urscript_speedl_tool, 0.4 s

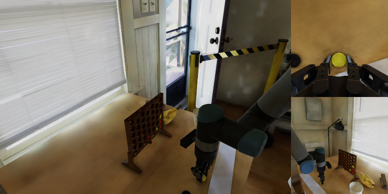R 185 611 478, 0 100 0, 74 0 67, 28. Camera 633, -3 47 88, 100 6 0

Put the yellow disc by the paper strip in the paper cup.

speedl(in_tool([-0.001, 0.000, -0.022, 0.00, -0.02, 0.02]), a=5)
rq_move(255)
